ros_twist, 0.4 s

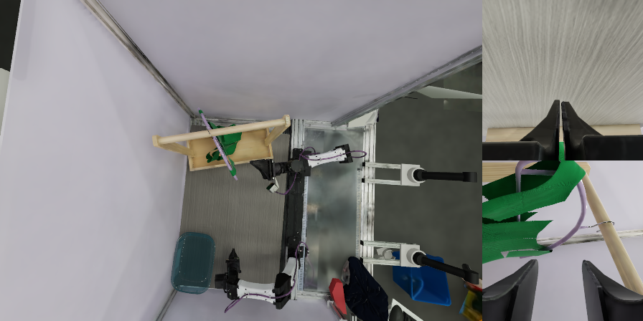R 330 -259 414, 96 18 22, -23 7 97, 40. L 402 286 111, 2 -23 -97, 99 13 -1, 0. Camera 388 -219 1258, 0 -6 -100, -100 -7 0

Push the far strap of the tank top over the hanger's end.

right_twist: {linear: {x: 0.001, y: -0.002, z: 0.001}, angular: {x: 0.00, y: 0.00, z: 0.00}}
right_gripper: {position: 0.040}
left_twist: {linear: {x: 0.000, y: 0.000, z: 0.000}, angular: {x: 0.00, y: 0.00, z: 0.00}}
left_gripper: {position: 0.000}
